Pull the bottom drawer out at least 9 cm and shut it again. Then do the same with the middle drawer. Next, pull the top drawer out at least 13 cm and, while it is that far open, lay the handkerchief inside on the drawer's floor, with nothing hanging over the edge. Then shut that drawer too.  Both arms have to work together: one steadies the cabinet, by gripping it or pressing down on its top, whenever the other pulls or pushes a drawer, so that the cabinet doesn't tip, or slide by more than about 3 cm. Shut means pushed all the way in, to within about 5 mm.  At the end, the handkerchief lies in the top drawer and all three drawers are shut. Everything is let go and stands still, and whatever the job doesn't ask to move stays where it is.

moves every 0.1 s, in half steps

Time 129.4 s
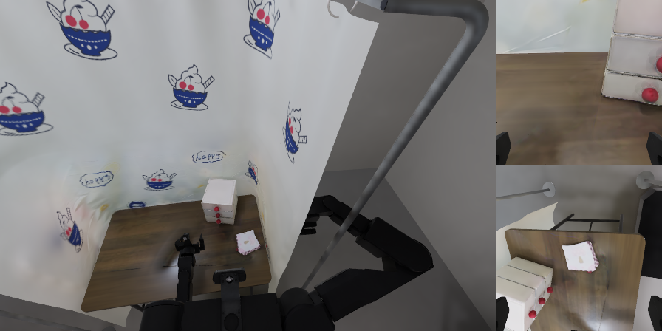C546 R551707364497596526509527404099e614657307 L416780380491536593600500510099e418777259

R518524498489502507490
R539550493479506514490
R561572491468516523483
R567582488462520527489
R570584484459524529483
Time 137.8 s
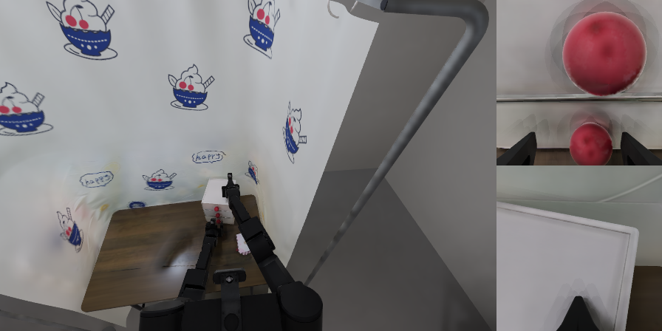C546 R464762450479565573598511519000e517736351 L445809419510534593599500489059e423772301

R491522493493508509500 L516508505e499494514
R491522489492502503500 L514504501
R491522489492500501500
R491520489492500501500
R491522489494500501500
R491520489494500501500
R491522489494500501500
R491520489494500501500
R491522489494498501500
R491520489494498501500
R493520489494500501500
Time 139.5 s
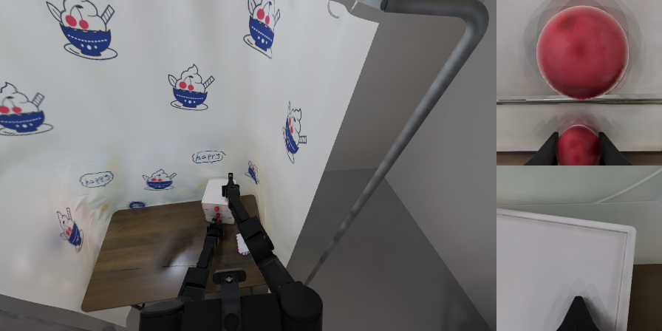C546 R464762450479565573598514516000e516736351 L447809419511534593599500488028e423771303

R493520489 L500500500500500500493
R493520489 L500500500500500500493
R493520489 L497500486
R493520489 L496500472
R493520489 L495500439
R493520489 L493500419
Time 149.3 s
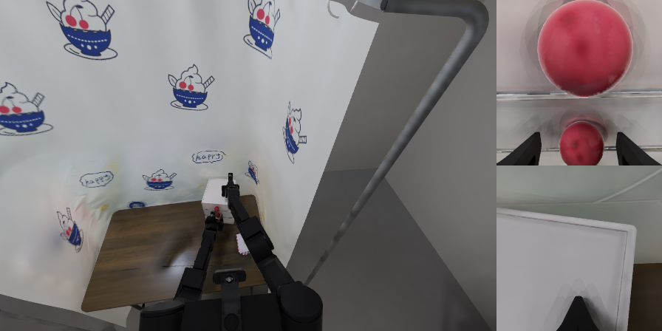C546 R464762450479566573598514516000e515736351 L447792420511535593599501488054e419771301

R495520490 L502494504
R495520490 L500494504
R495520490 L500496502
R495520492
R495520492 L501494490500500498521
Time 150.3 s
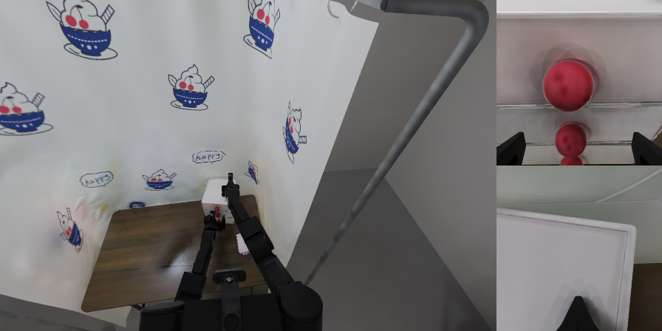C546 R464762450479566573598514516000e515736351 L449781415512536592599499488077e419772297

R495520490 L494436522504500500491
R495520490 L495444532506500501491
R495520490 L496472524504500502479
R495520490 L495494512502498502485
R495520490 L496506502498498500460
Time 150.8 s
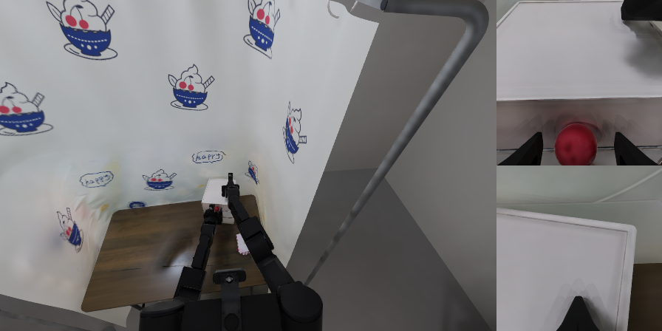C546 R464762450479566573598514516000e515736351 L448772420511534593599500488045e419770302

R495520490 L498506500498500500469
R495520490 L500502500500500500481
R495520492 L500502500500500500493
R495520490 L500502500500500500493
R495520490 L500502500500500500493
R495520492 L497502484
R495520490 L497502470
R495520490 L491504437
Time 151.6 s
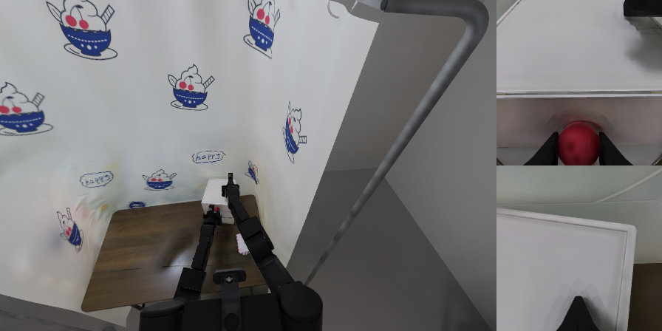C546 R464762450479566573598514516000e515736351 L447773417511534593599500489028e418771299

R495520492 L488504409e475524418
R495520492 L488502390
R495520490 L484502384
R495520490 L484502390
R495520492 L483502398
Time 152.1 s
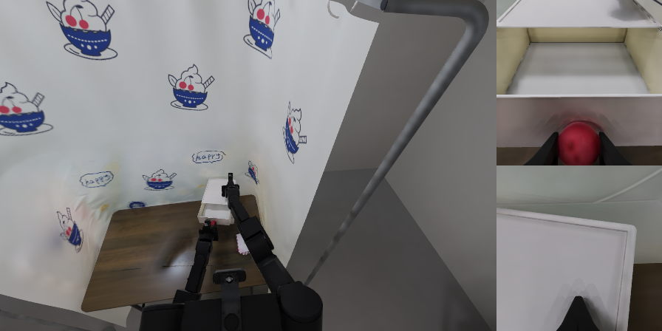C546 R464762450479566573598514516000e515736351 L445773394511533594599499489028e414776279

R495520492 L487500423
R495520490 L489502439
R495520490 L493500461
R495520492 L492504471
R495520492 L495504484
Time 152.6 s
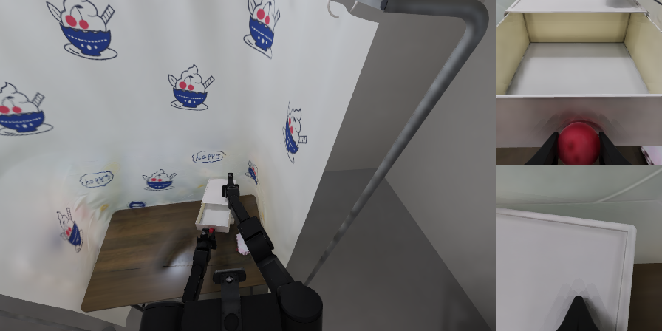C546 R464762450479566573598514516000e515736351 L444772385511533594599499488028e413776270

R495520490 L495504488
R495520490 L495504488
R495520492 L495504490
R495520492 L495504490
R495520492 L495504492
R495520490 L494504495
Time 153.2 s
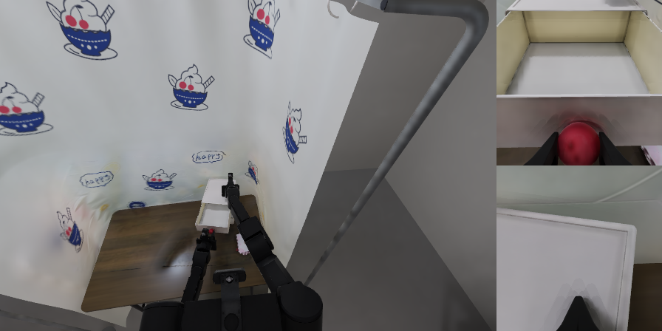C546 R464762450479566573598514516000e515736351 L444772384511533594599499488028e412776269

R495520492 L496504498
R495520492 L498504498
R497520492
R495520490
R495520492
R495520492
R495520492 L500500500500500500531
R495520490 L500500500500500500531
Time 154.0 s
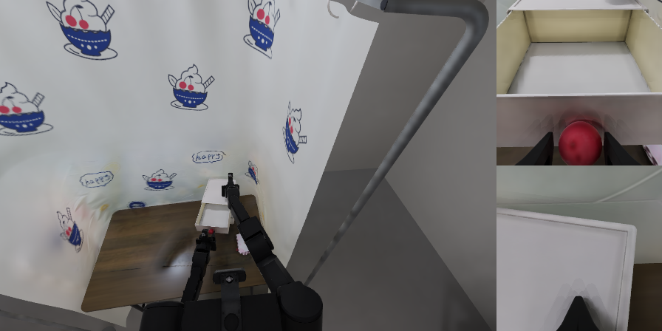C546 R464762450479566573598514516000e515736351 L444773383511534594599500488045e412776268

R495520492 L502498500500500500522
R495520492 L504498502
R495520492 L504496502
R495520490 L502496502
R495520492 L502496502
R495520492 L499498484500500500521
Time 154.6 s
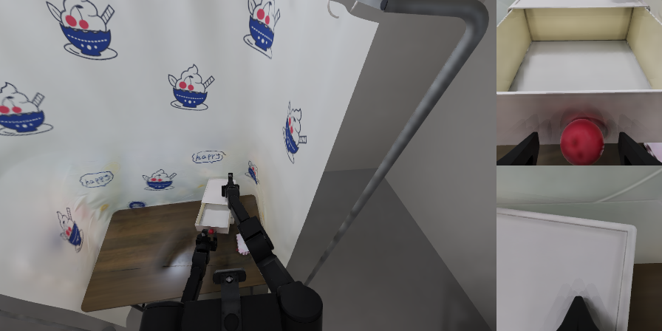C546 R464762450479566573598514516000e515736351 L443773383511534593599500489061e411776267

R497520492 L499498466500502500521
R495520492 L508526455494510501513
R495520492 L516548457488518505500
R495520490 L531558467483526509500
R495520490 L549558470481532510500
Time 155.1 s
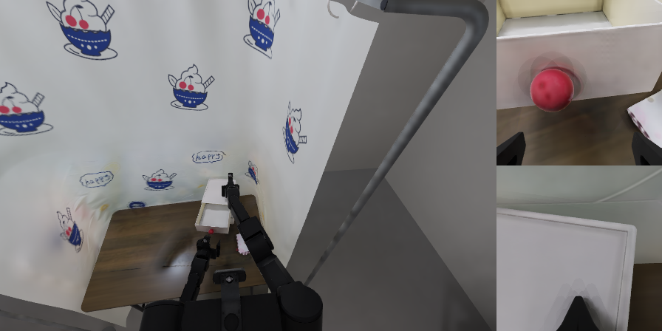C546 R464762450479566573598514516000e515736351 L448780374522541588597503475077e407774263

R495520492 L562562475479536512494
R497520492 L566556482479538512494
R495520492 L573544494483540513491
R495520492 L572536500485540515495
R495520490 L576538499483540515492
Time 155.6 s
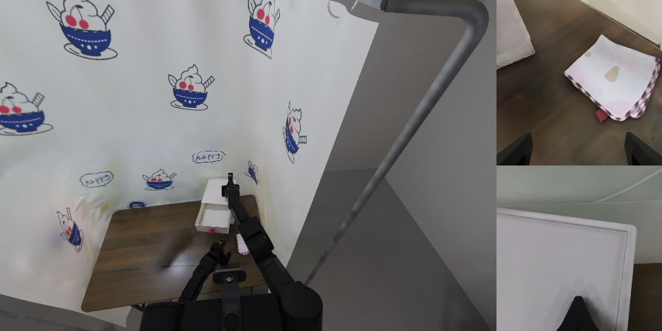C546 R464762450479566573598514516000e515736351 L467793369544560567581506442066e403773272

R495520492 L578540499485540515495
R495520492 L580536505485540513492
R495520490 L580534507483538511495
R495520492 L581524513485534509495
R495520492 L579522515487532509500
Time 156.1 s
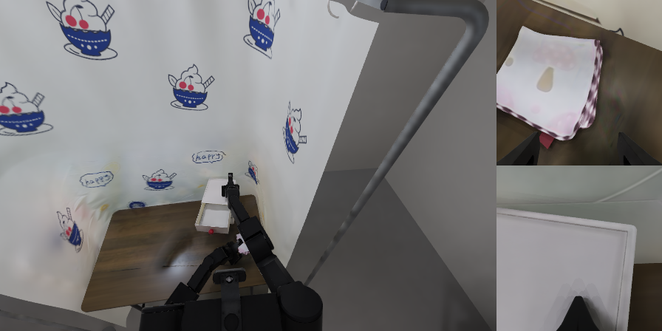C546 R464762450479566573598514516000e515736351 L486802368555573541556504417056e406771291

R497520492 L568520524489526507500
R495520490 L559516531490522505500
R495520492 L534510523492512503500
R495520492 L513504515
R495520492
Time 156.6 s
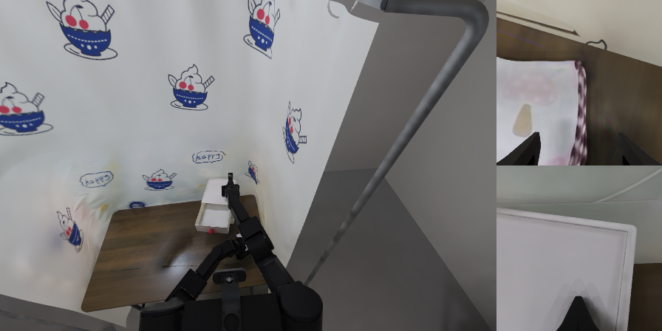C546 R464762450479566573598514516000e515736351 L495804372557577530546501411055e412768303

R495520490
R495520490 L504498498
R495520492 L504498498
R497520492 L504498500
R495520492 L504498502
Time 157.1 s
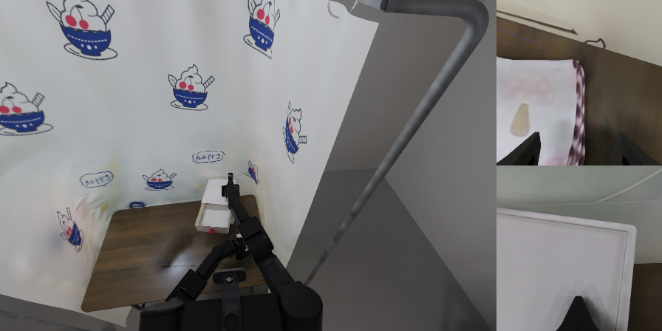C546 R464762450479566573598514516000e515736351 L495805372557577529546500411055e412768303

R495520490 L504498502
R495520492 L504496502
R495520490 L502496502
R495520492 L502496502
R495520492 L500496502
R497520492
R495520490
R495520492
R495520492 L508520505
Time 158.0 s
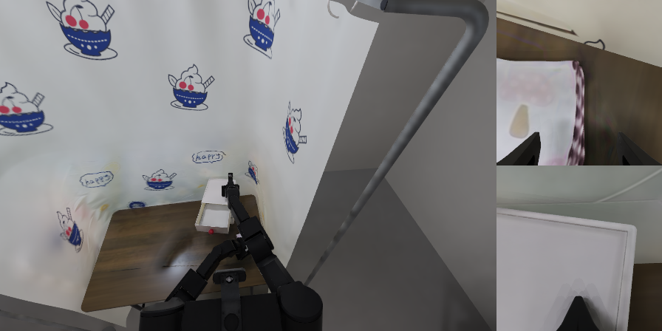C546 R464762450479566573598514516000e515736351 L496805372558576529545500411055e413768304

R495520490 L515542507
R495520492 L514558505500502504500
R495520492 L508560501
R495520492 L500552500
R495520492 L498542500
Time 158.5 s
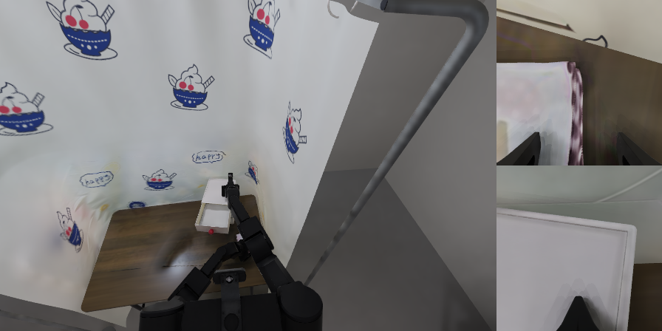C546 R464762450479566573598514516000e515736351 L499815373558576529544500410055e416768306

R495520490 L496532500
R495520492 L496524500
R497520492 L494518499500500504460
R495520492 L494516495498502504460
R495520490 L495516493498502504460
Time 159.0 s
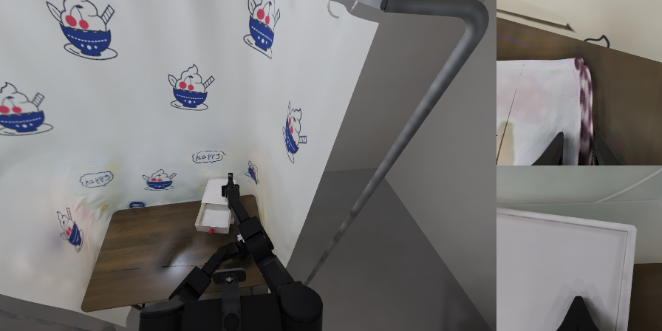C546 R464762450479566573598514516000e515736351 L500816374559575529544501410015e416768307

R495520490 L493518493498500504479
R495520492 L490516495498498504492
R495520492 L491516493498498504492
R495520492 L493514493498500504492
R497520492 L490498501
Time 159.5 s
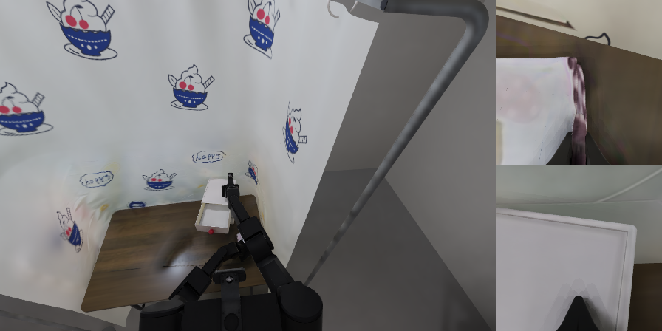C546 R464762450479566573598514516000e515736351 L500816374558576529544501410009e417768307

R495520492 L487484509
R495520490 L486460521
R495520492 L485442529
R495520492 L485434537504498496492
R495520490 L489432539508498495492
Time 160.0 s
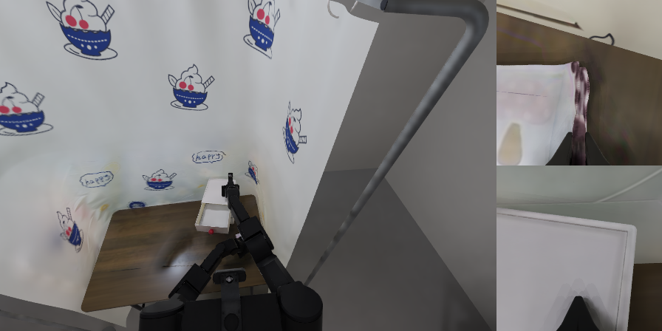C546 R464762450479566573598514516000e515736351 L497811376556578526543499410009e416767309

R495520492 L494454526506500497492
R495520492 L495472514
R495520490 L495480510
R495520492 L497480510
R497520492 L497480510504498496492
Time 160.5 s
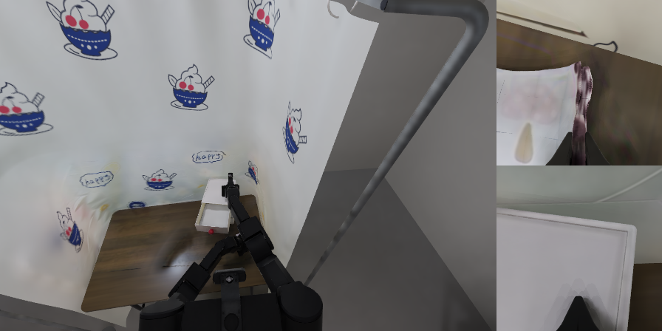C546 R464762450479566573598514516000e515736351 L497808377556578527543499410009e415766310

R495520492 L497480510504498496492
R495520490 L497486508
R495520490 L498492504
R495520492 L498494504
R497520492 L500496504
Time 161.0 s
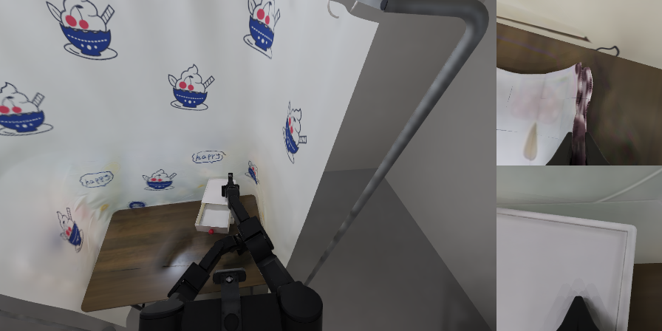C546 R464762450479566573598514516000e515736351 L497806378557577528543500410009e415766310

R495520492
R495520492
R495520490
R495520490
R495520492 L492492471
R497520492 L487484443502500502492
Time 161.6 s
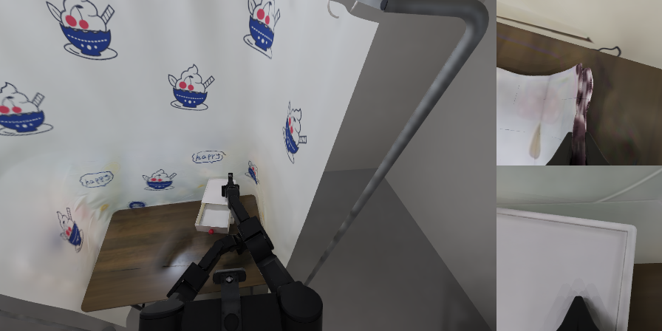C546 R464762450479566573598514516000e515736351 L495804377556577529544502410009e412766308

R495520492 L463466420502506498492
R495520492 L442460411498512496492
R495520490 L413432438502514496492
R495520490 L406416456504518498492
R497520492 L412404470504520498492
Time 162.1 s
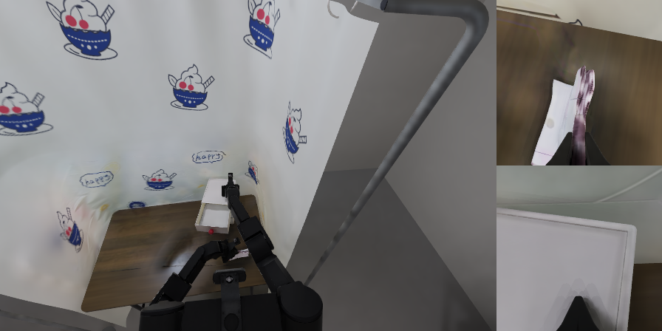C546 R464762450479566573598514516000e515736351 L478790360562576519533498405009e394763298

R497520492 L419396481504522498492
R497520492 L429378510508522503492
R495520492 L440372521508520505492
R495520490 L455372528508520503492
R495520490 L461376529504520502492
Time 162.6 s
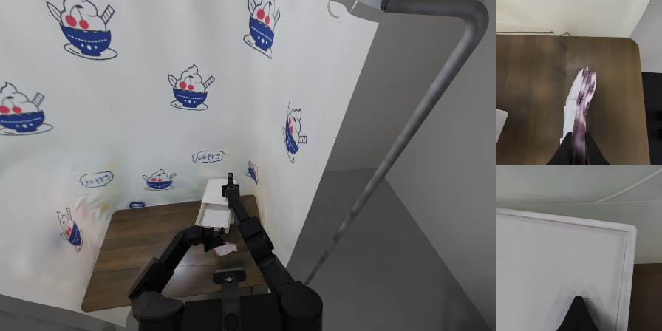C546 R464762450479566573598514516000e515736351 L463759362566575508514498401009e378746308

R495520492 L464382539502516504492e449378578
R495520492 L468386549500512504492e453366576
R495520492 L456398564497508508492
R495520492 L461404577496502504492
R495520492 L463426599498496504492e505400559
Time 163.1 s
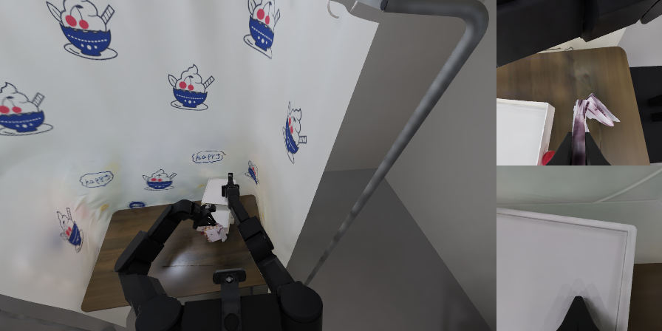C546 R464762450479566573598514516000e515736351 L455729374566575500503498400009e372719325

R495520490 L463440619506492505492e513400557
R497520492 L458472631502488504492
R497520492 L464500633498486502492
R495520490 L488544615494490499492
R495520490 L503568601494492501492e565476556
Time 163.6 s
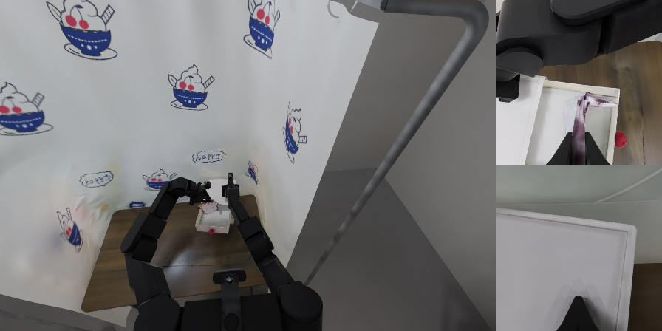C546 R464762450479566573598514516000e515736351 L448724400564577507507504400009e378705337

R497520492 L509580579492494499492e562482548
R495520492 L498586568493494505492
R495520492 L499592532498494500492
R495520492 L502594498500496496492
R495520490 L502604456507502495492
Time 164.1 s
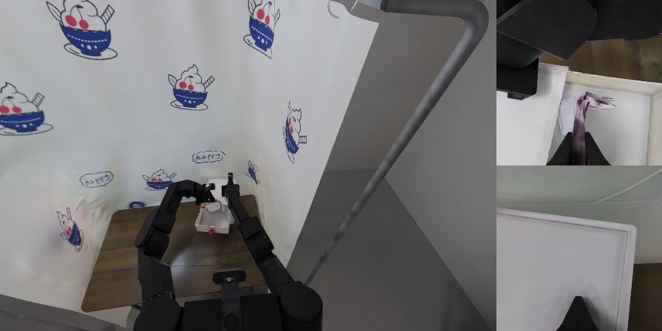C546 R464762450479566573598514516000e515736351 L449744411563577511509506401009e388711342

R495520490 L497602440512500497492
R495520492 L498584434514502495492
R495520492 L496584435512502497492
R495520492 L504564452508504497493e480554450
R495520490 L503550462506502499493e483532464
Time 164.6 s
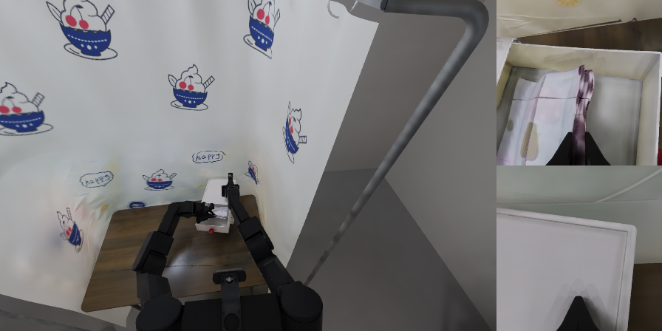C546 R464762450479566573598514516000e515736351 L448763400566573519510517402009e382731328

R495520490 L496534480
R495520492 L502530478
R495520492 L501526486496502500521
R495520490 L501516490498502500521
R495520490 L501514494498500502517
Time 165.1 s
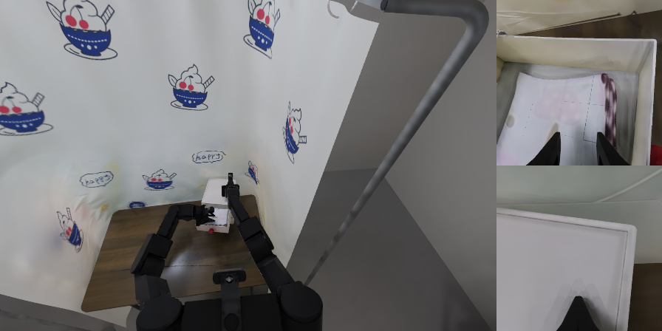C546 R464762450479566573598514516000e515736351 L448765398566573520509518402026e381732326

R495520492 L501516494
R495520492 L501514492
R497520492 L503514492
R495520490 L503514494
R495520492 L503492494492500501500
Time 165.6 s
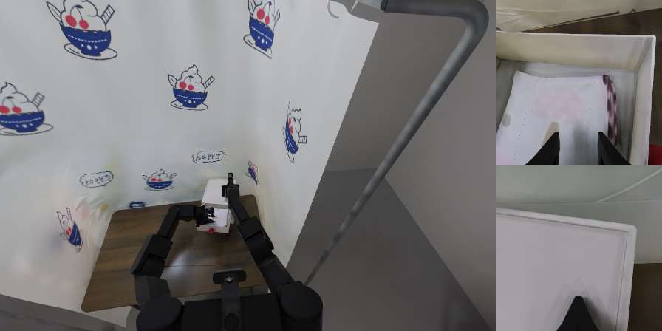C546 R464762450479566573598514516000e515736351 L448766397566573518509516402027e380733325

R495520492 L500466498488500501500
R497520492 L497454490498490498500
R495520492 L485446487511478493500
R495520492 L488462459517474487500
R495520490 L500478450518470483500
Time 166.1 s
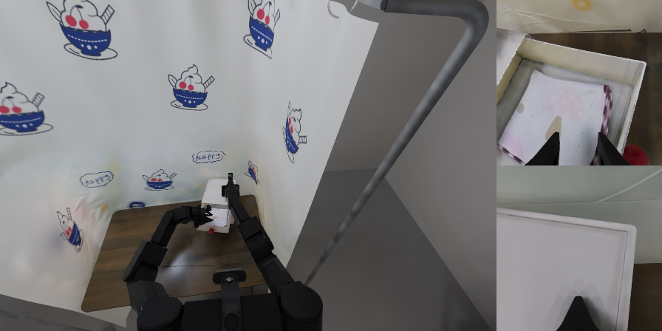C546 R464762450479566573598514516000e515736351 L446758394566568532529517406027e375735316

R495520490 L507486446518468483513
R495520492 L504482452518466483513e484554408
R495520492 L502488456518462483517e496556407
R495520490 L500494456516460483510
R495520492 L504502454514458479515
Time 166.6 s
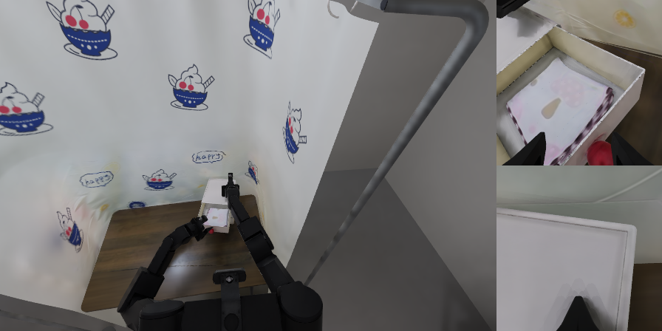C546 R464762450479566573598514516000e515736351 L443758386554554565565522427049e374750293

R495520492 L510506457512458479510
R495520492 L518512459510456475515
R495520490 L513516465510454475510
R495520490 L511526471506456474514
R495520492 L508530479504454474510
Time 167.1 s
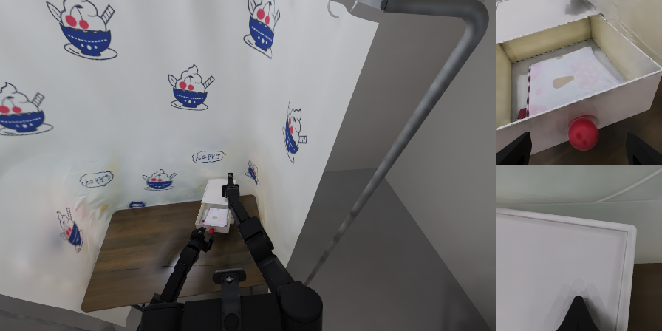C546 R464762450479566573598514516000e515736351 L442763379532540586590514460068e388766274

R497520492 L507534485504454474508
R497520492 L509538485504454474500
R495520492 L509542507499474484500
R495520490 L511544531497494494500
R497520492 L498530542498498502487
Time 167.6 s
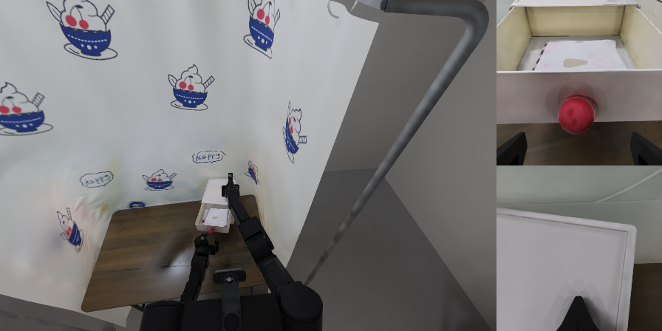C546 R464762450479566573598514516000e515736351 L443773379511534593599500488073e408775265

R495520492 L500512540500498500487
R495520492 L504502524502500500492
R495520490 L505500514
R495520490 L503498510
R495520492 L503494510
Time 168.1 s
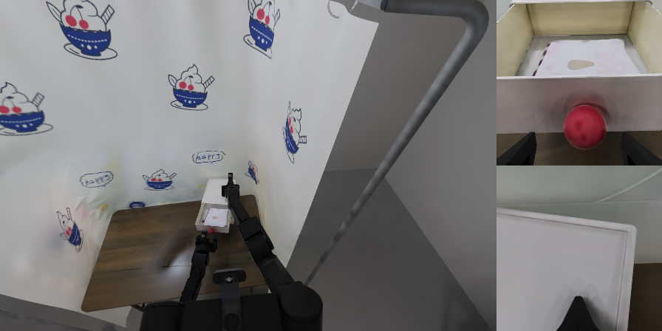C546 R464762450479566573598514516000e515736351 L443774382510535593599501489061e408775268

R497520492 L503494510
R495520492 L503494510
R495520490 L503496506
R495520492 L504498502
R495520492
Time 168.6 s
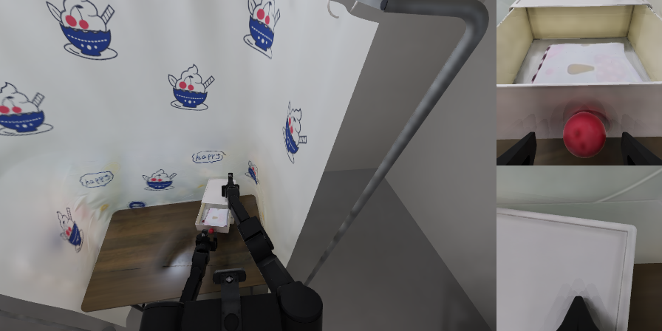C546 R464762450479566573598514516000e515736351 L443773383510534594599501489061e409775269

R495520492
R495520490
R495520492
R495520492
R495520492 L500500504500500500493
R495520490 L501500506500500500493
R495520490 L501500506500500498461
R495520492 L502502502498500498466
R495520492 L500502500498500500480
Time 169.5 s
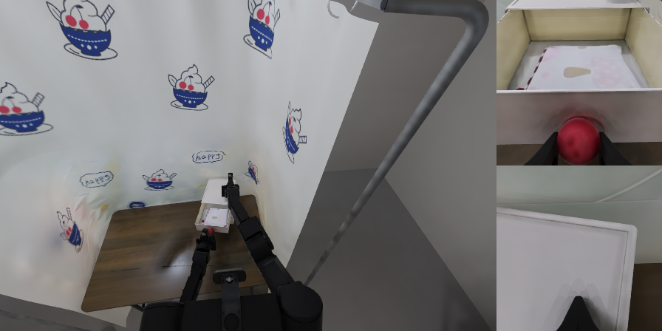C546 R464762450479566573598514516000e515736351 L444773384511534593599500488028e409775270

R497520492 L498500500500500500493
R497520492 L498500500500500500493
R497520492 L498502500500500500493
R497520492 L501502514
R497520492 L502502528
R497520492 L505502557
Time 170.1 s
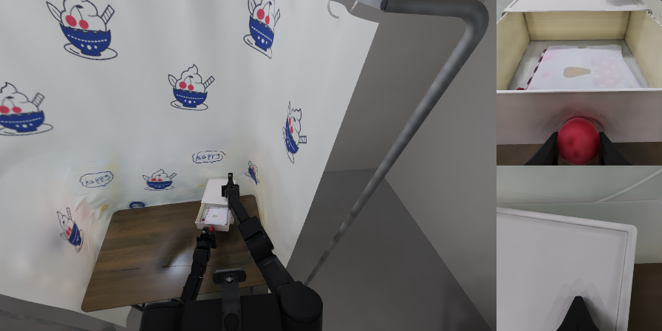C546 R463762450479566573598514516000e515736351 L444773386511534593599500488028e409775272

R497520492 L508502573
R497520492 L510502589
R497520492 L510502595
R497520492 L510502591
R497520492 L509502585
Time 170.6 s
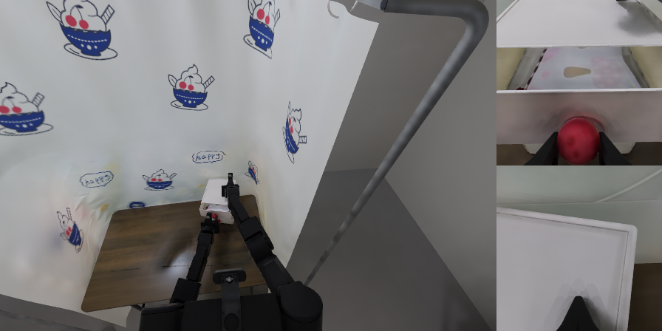C546 R463762450479566573598514516000e515736351 L446773409511534593599500488028e413773292

R497520492 L508502567
R497520492 L505502553
R497520492 L503502534
R497520492 L504502526
R497520492 L503502516
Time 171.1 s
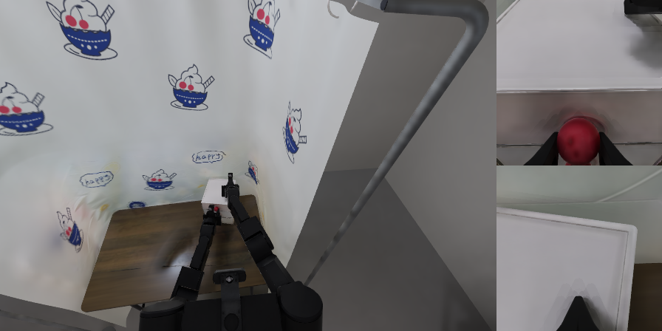C546 R463762450479566573598514516000e515736351 L447773419511534593599500488028e415770302

R497520492 L501502512
R497520492 L501500508
R497520490 L501500506
R497520490 L501500506
R497520490 L501500506
R497520490 L502500504
R497520490 L502502504
R497520490 L501500506
R497520490 L502502504
R497520490 L501500506
R497520490 L501500506
R497520490 L502500504
R497520490 L502500504
R497520490 L501500506
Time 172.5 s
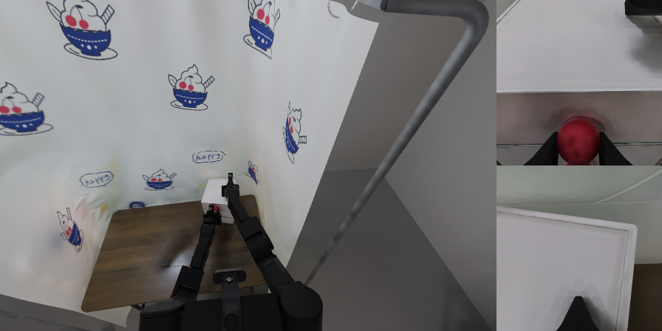C546 R463762450479565573598514516000e515736351 L447773420511534593599500488028e415769303

R497520492 L501500506500500500533
R497520492 L502500504500500500533
R497520490 L502500502500500500524
R497520490 L504500498500500500505
R497520490
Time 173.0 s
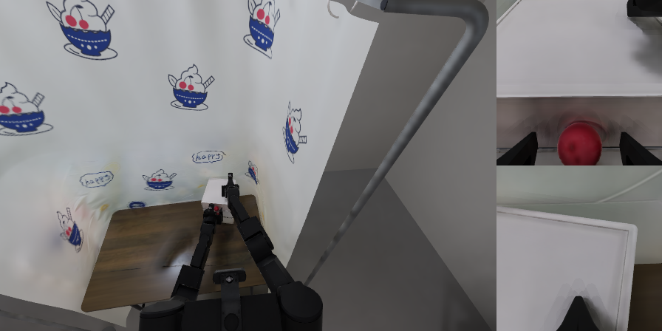C546 R463762450479565573598514516000e515736351 L447773421511534593599500489059e416769304

R497520490
R497520490
R497516490493504505500 L499502488500500500519
R497514490493508509500 L498502478498500500519
R495496490493508511500 L493502447496500502511
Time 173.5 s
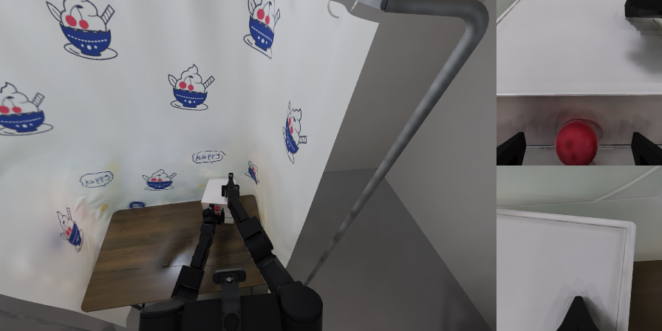C546 R464762450479566572598517512000e515736351 L448773419511535593599500489077e415770302

R495480492493508511500 L487504419494500501500
R494454495495508512500e505486510 L483504398494500501500
R494428501501508512500e509478517 L477500396496500504500
R497416510507506507500 L481492418
R502406518511510511500 L485490440500500504500
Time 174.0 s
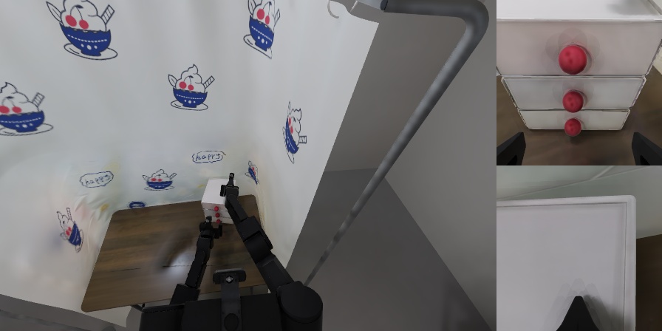C546 R462761446479572566597525503000e514735351 L446774399512540591599499488077e412774286

R502418520513506509500 L489492471
R498430520514500505500 L491494487
R498444518512500505500e509482513 L491502493
R500446518512502505500 L491502493
R504444520514500499500 L491504493
